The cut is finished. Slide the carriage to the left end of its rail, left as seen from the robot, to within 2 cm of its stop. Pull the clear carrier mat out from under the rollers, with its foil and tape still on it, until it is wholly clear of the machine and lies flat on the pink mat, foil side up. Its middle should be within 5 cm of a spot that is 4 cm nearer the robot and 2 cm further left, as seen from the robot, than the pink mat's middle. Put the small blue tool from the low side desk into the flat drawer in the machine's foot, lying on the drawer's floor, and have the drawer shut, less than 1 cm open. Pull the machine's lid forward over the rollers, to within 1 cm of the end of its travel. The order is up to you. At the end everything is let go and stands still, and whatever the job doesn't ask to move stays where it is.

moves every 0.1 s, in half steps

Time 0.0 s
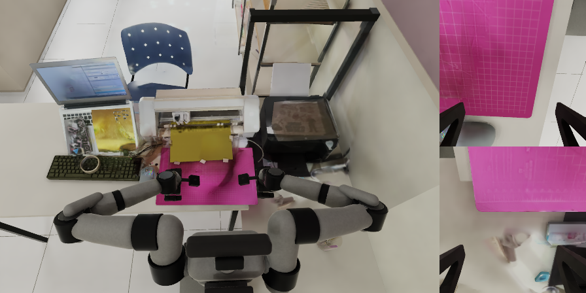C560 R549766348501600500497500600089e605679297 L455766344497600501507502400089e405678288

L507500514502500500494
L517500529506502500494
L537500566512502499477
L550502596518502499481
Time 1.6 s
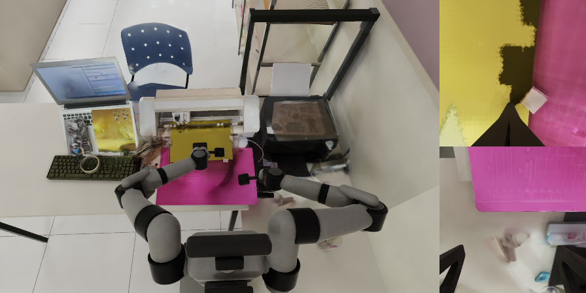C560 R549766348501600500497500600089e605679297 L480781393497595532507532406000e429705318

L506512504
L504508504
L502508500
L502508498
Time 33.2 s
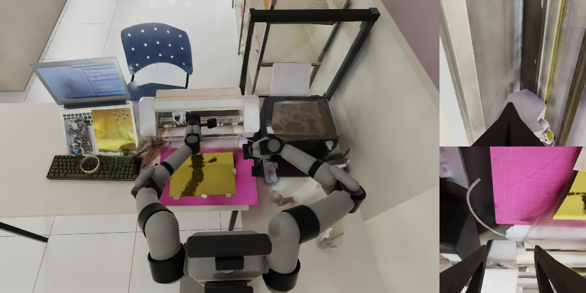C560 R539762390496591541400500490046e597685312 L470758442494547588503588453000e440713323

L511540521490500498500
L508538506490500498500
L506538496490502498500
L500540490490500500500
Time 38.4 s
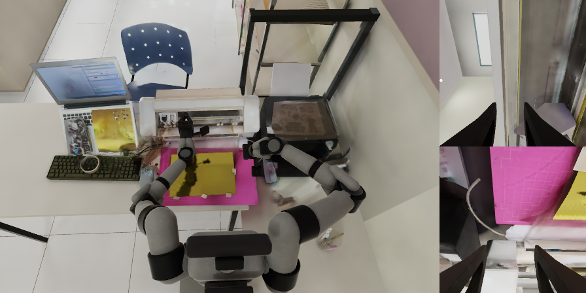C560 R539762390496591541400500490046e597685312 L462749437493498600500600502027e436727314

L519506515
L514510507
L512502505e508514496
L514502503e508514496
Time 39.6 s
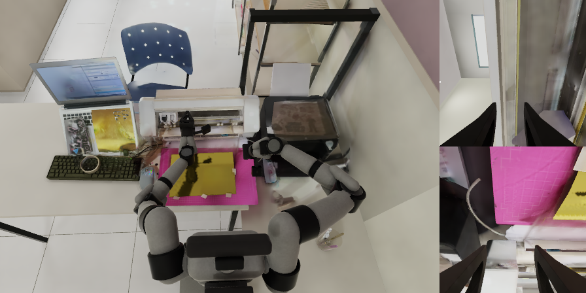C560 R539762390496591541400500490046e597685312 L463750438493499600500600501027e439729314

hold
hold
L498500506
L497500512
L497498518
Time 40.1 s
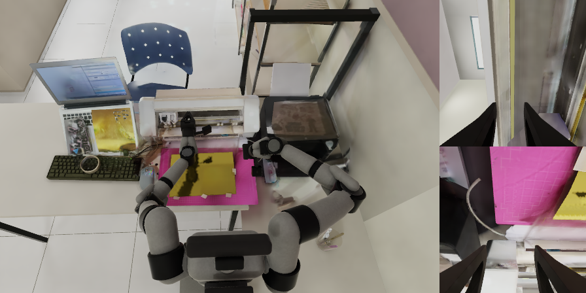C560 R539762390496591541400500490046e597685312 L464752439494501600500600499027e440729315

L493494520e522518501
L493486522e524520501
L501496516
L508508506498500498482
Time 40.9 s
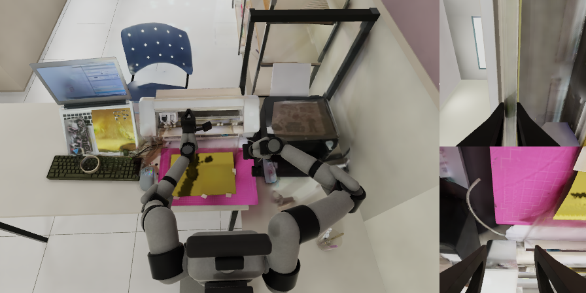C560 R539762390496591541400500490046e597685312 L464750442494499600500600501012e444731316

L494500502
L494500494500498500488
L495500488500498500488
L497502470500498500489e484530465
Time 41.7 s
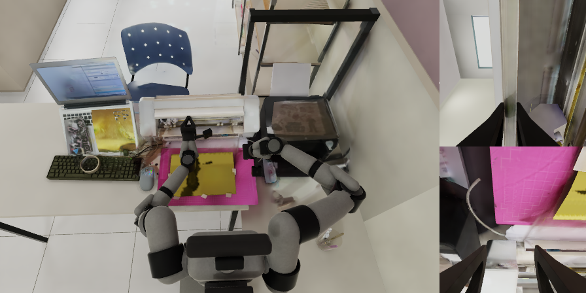C560 R539762390496591541400500490046e597685312 L465750431494500600500600500012e437738306

L494500446
L494500450e480522455
L496502456e486522457
L495504468
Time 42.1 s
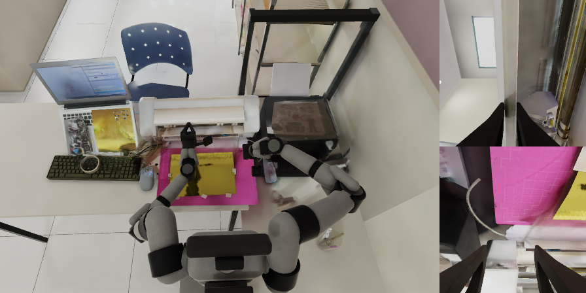C560 R539762390496591541400500490046e597685312 L466750422494500600500600500012e433741298

L495504480
L494504490
L494502496
L494504496
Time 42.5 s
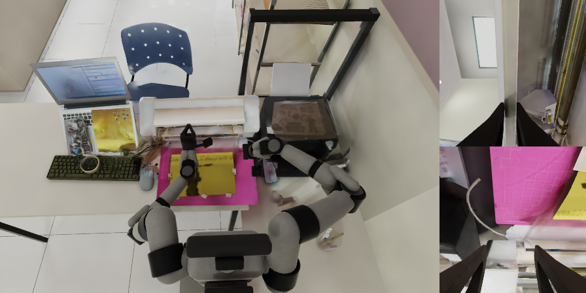C560 R539762390496591541400500490046e597685312 L466750420495500600500600500012e432741297

L494504496
L494502496
L494502498
L494502498
L494502498
L494502500
L494502500
L496502500
L496500500
L496500500
L496500500
L496500500
L496500500
L496500500500500500515
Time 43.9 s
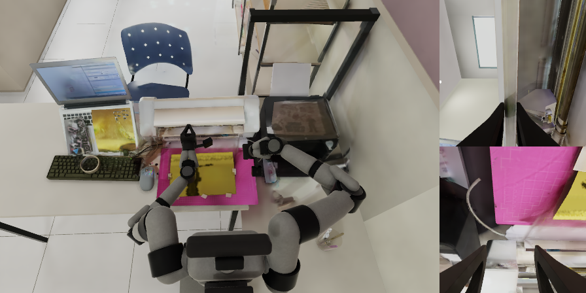C560 R539762390496591541400500490046e597685312 L466750420494500600500600500012e432741297

L496500500500500500515
L496500500500500500512
L506496500
L506496502
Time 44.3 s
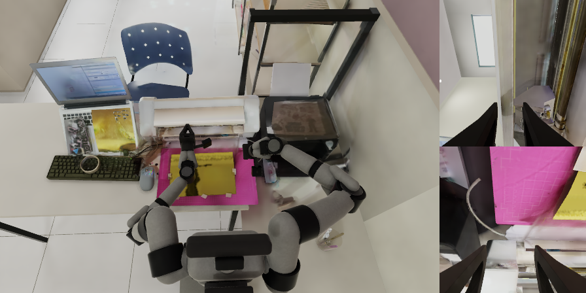C560 R539762390496591541400500490046e597685312 L464751420493500600500600500024e432741296

L504496502
L502496500
L504496490500500500507
L505498482500500500507
L504498456500500498521
L505504432498500500518
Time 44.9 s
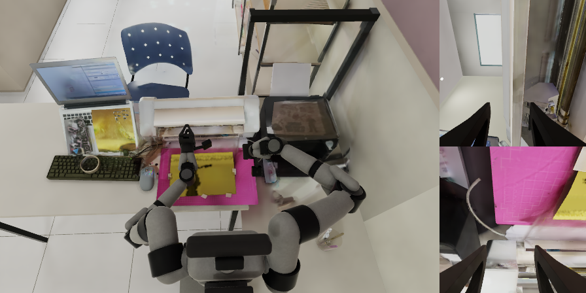C560 R539762390496591541400500490046e597685312 L465748414493498600501600502042e429741293

L507504424496502502526
L503502428496500502518
L500498448498500502515e484504461
L503504466498500502507e493508472
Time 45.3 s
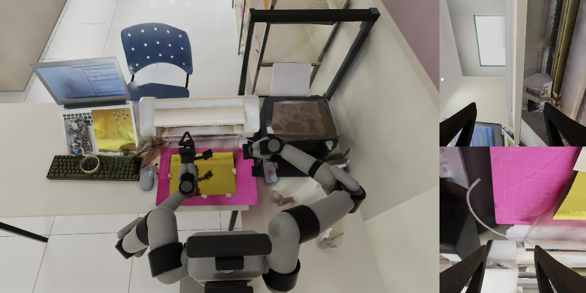C560 R539762390496591541400500490046e597685312 L466747403494499600501600501066e424741285

L501508484
L500502494
hold
hold
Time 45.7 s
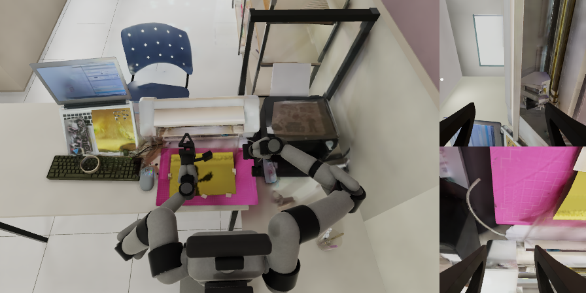C560 R539762390496591541400500490046e597685312 L466748401494500600500600500069e424742284

hold
hold
hold
hold
hold
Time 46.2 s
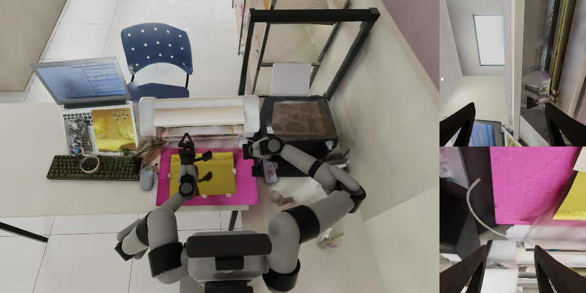C560 R539762390496591541400500490046e597685312 L466748401493500600500600500069e424742284

hold
hold
hold
hold
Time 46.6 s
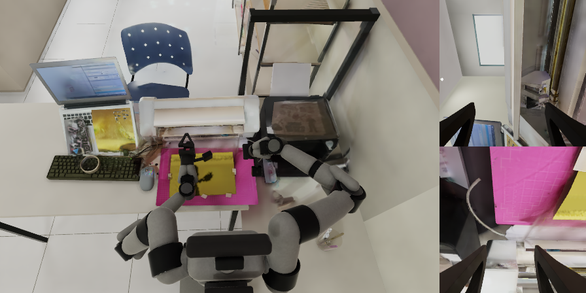C560 R539762390496591541400500490046e597685312 L466748401493500600500600500069e424742284

hold
hold
hold
hold
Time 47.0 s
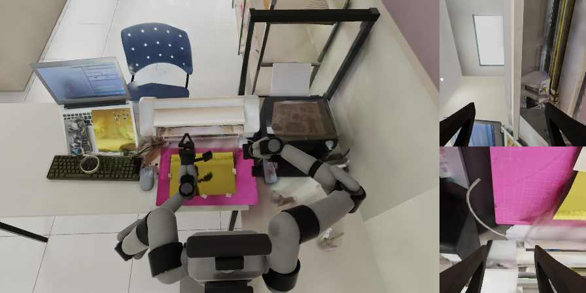C560 R539762390496591541400500490046e597685312 L466748401493500600500600500069e424742284

done
